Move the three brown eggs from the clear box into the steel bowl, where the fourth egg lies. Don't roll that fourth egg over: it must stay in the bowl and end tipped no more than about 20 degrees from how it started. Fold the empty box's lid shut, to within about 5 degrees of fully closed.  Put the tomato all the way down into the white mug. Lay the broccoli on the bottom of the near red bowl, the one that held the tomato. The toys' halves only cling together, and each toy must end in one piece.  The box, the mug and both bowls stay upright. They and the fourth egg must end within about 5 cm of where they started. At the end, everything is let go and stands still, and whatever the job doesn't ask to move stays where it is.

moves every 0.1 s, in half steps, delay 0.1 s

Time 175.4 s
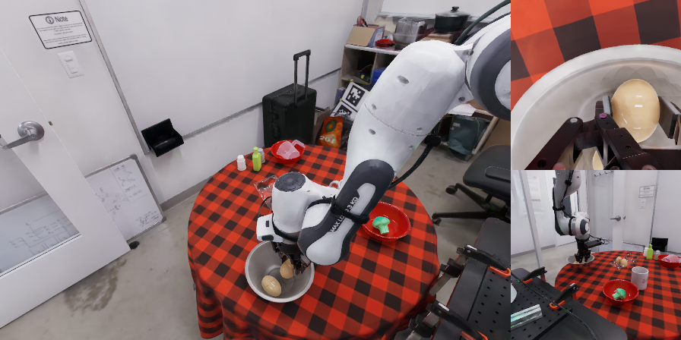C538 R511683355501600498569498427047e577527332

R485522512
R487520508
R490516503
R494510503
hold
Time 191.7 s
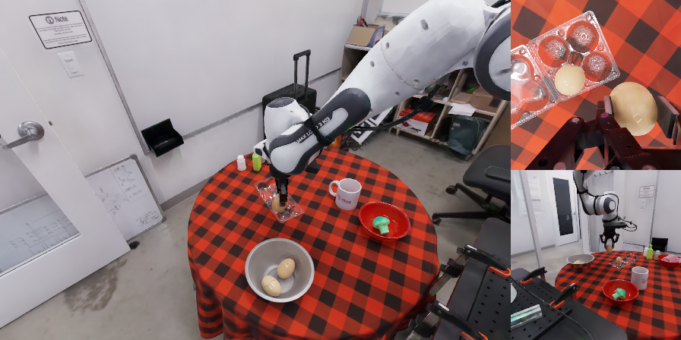C538 R507656398500600499496499400045e584523337

R483494405502554498490
R484492407502554498490
R484494411502554500490
R484494411502554500490
R484494413502554500490
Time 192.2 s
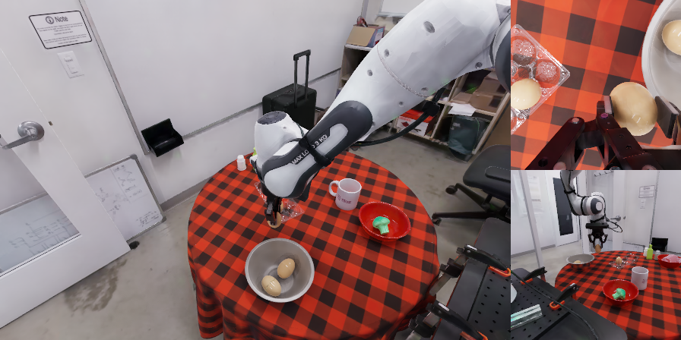C538 R501656379500600499463500407045e579519327

R484494413502554500490
R482494414502554500490
R492494441502538500490
R493502450502536500490
R494510454500540500490
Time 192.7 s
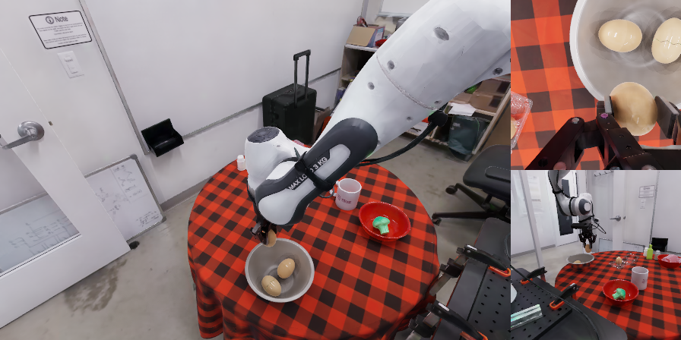C538 R496656363500600500438500422045e576517318

R498540466500530500490
R499566476502518500490
R501566490502510500490
R500576502
R499576508
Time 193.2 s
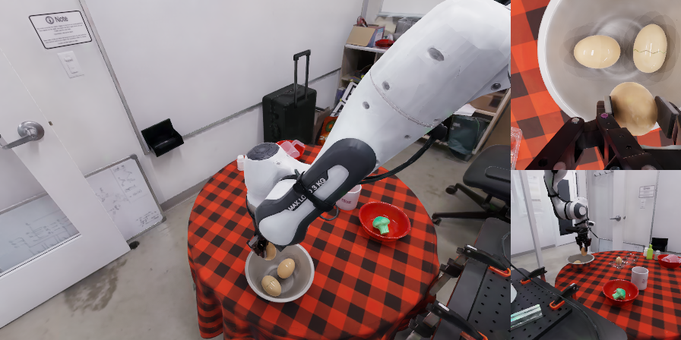C538 R496664357501600499428500430045e573519316

R493558509
R487554510
R483550510
R483550510
R483544510
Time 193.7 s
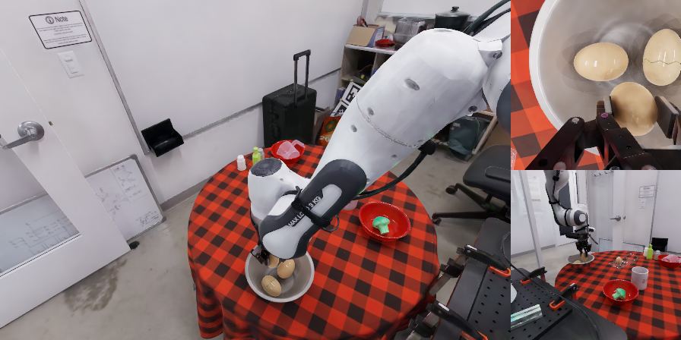C538 R498672357501600500428501431045e570524316

R483542508
R483538508
R483534508
R485534506
R485534506
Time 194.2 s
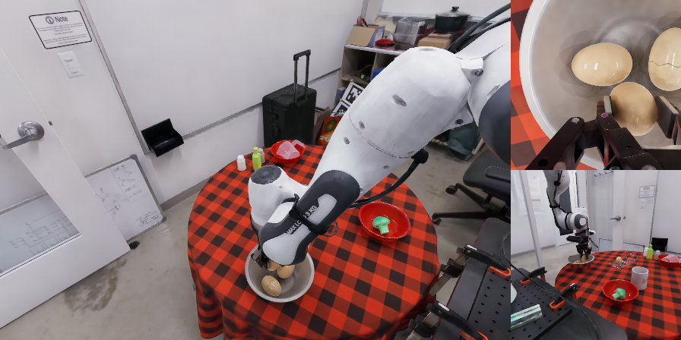C538 R498677358501600500428501431045e569528317

R485534506
R485528506
R485522506
R484518504
R484514504
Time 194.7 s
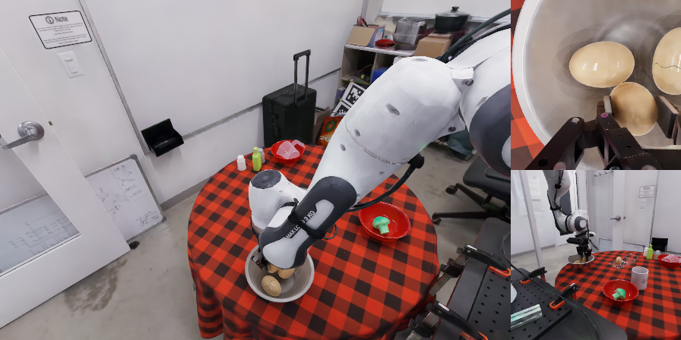C538 R497680358501600500427501431045e568531317

R488512504
R492510503
R496506501
hold
hold
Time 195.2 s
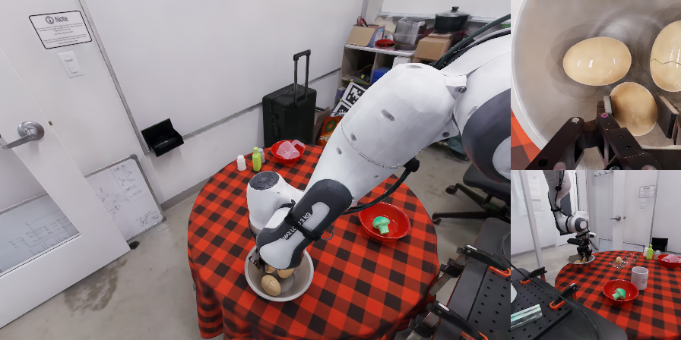C538 R496681359500600500427501432045e567532318

hold
hold
R502502500500498500515
R502502500500498500515
R502502500500498500515
R500500500500498500509
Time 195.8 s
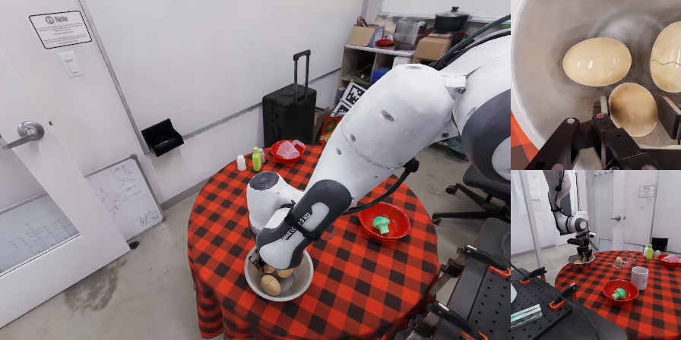C538 R496682358501600500427501431060e567533318

hold
R498494500
R498494500
R500494500
R502494500
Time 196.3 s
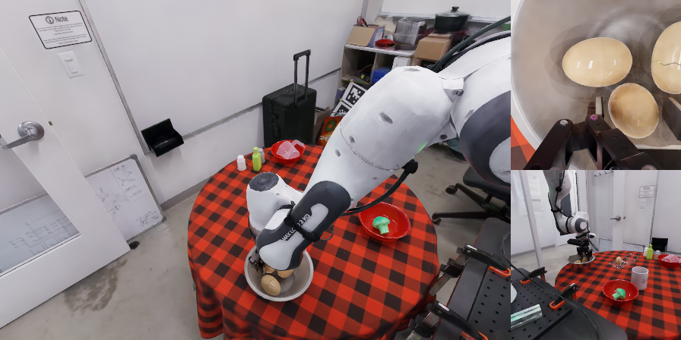C538 R495682359500600500428501431060e567532318

R502496500
R502496500
R502470500
R502444500
R507404507
R516374516
R534394540499504496500
R545424563499506494500
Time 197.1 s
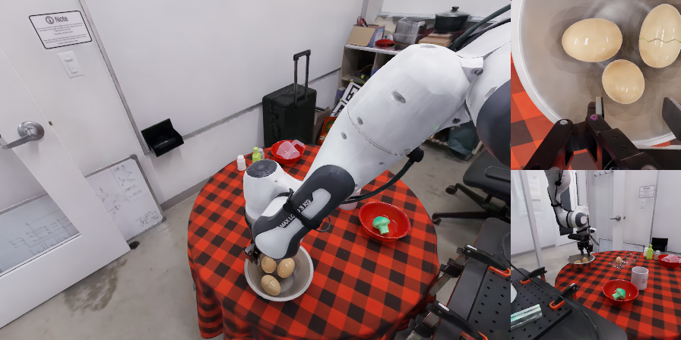C538 R491668362497600501427498431060e570527318

R553460580501508494500
R548486558501506494500
R542500559501506494500
R535502564501506496500
R530504577503508496500
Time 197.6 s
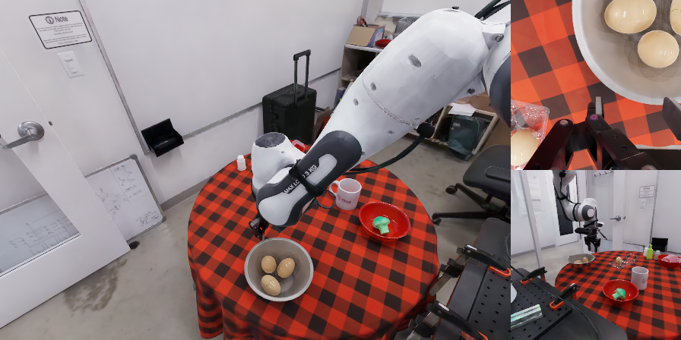C538 R497663376496600503424499435060e574522322

R523504564503506496500
R517506570504506497495
R514510577504506497495
R516510589504506497500
R511512571502506498500
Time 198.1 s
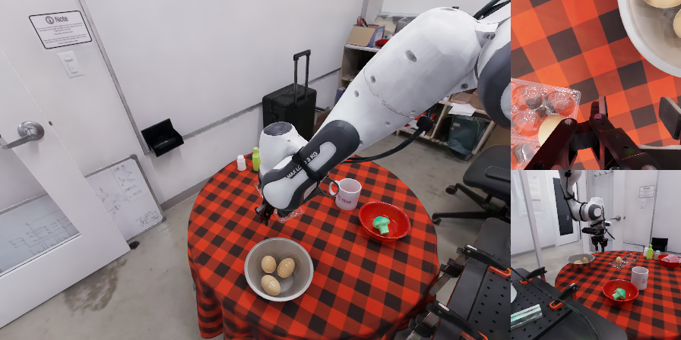C538 R501662390495600506421500438054e576524327

R514512573502506498500
R512512577501506496500
R514512587501506496500
R511512569501506496500
R512512573501506496500
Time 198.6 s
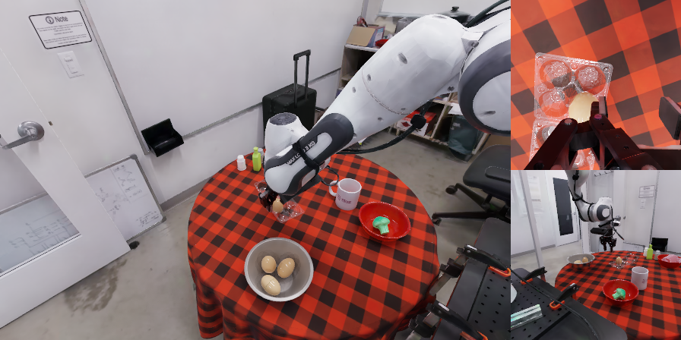C538 R504662405494599508419500442054e577528332

R512514577502506498500
R514512587502506498500
R511512569501506496500
R512512573501506496500
R510512577501506496500
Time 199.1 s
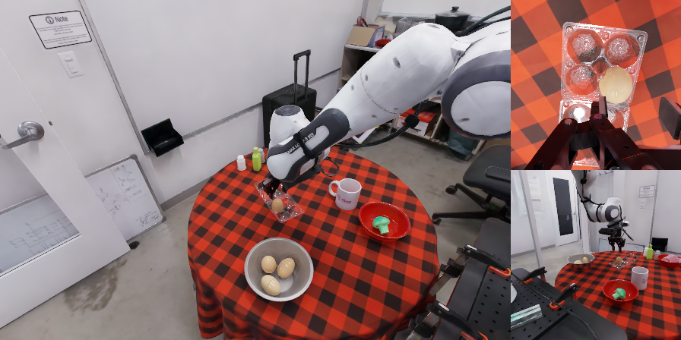C538 R507663418493599511416499446054e579534338

R512512587502506498500
R509512569
R510516573501504496495
R510516577501506496495
R510518588502506498500
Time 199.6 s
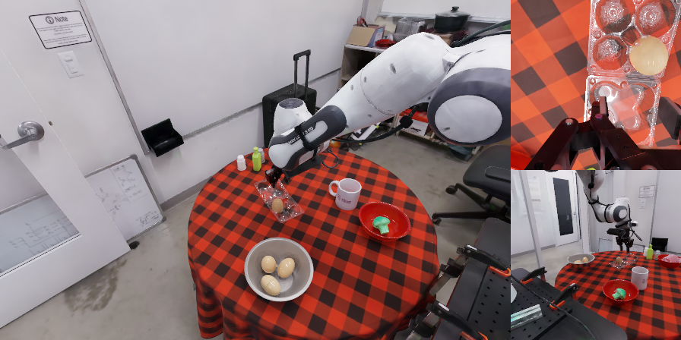C538 R510663432492599513414499449049e580541343

R505516570
R504536562502506498500
R501552552502506498500
R497550537502506498500
R493556525
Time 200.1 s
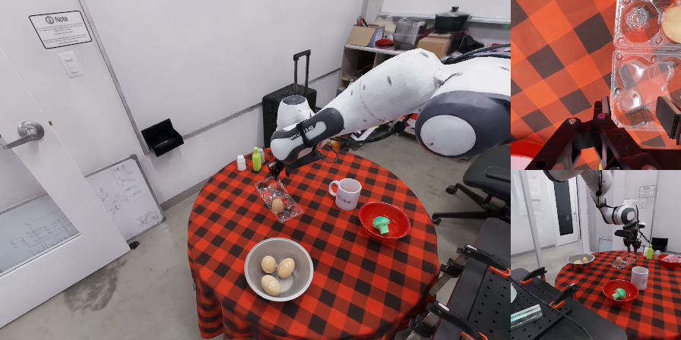C538 R512667444491599514412498452049e582550348

R490554515
R489550511
R491540507
R493534507499504496500
R495530505499504494500
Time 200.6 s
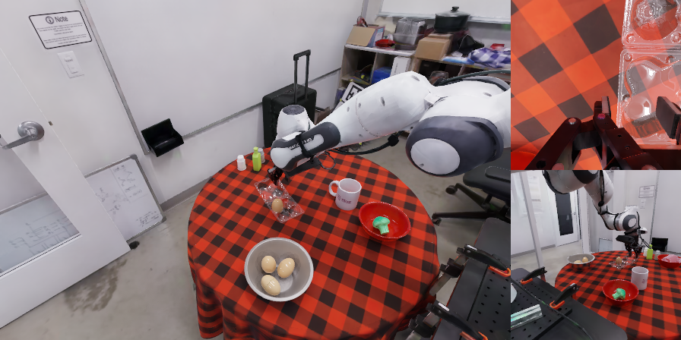C538 R511675446490598515412498452049e583560350

R495526505499504494500
R495526505499504494500
R497526504501504496500
R497528504501504496500
R498524502501506494500
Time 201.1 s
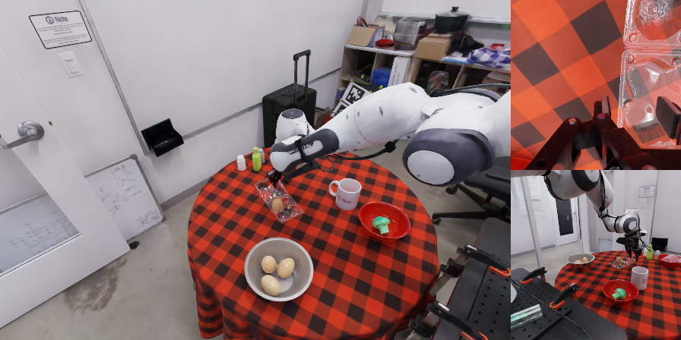C538 R511678447490598515412498452049e583565350

R498516502501506496500
R498512502499506494500
R500506502499504494500
R500506502499504494500
R502506500499504494500
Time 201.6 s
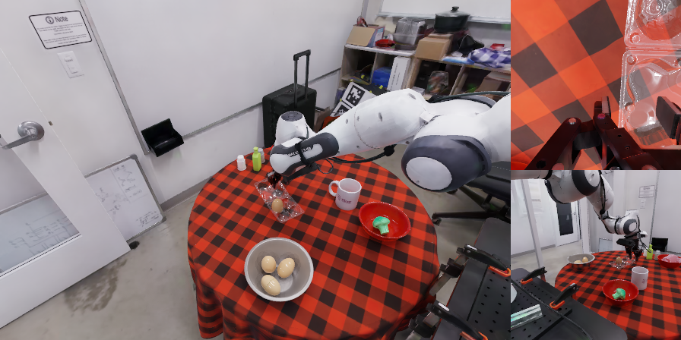C538 R510680447490598514412498452049e583568350

R502506500501504496500
R502506500
hold
hold
hold
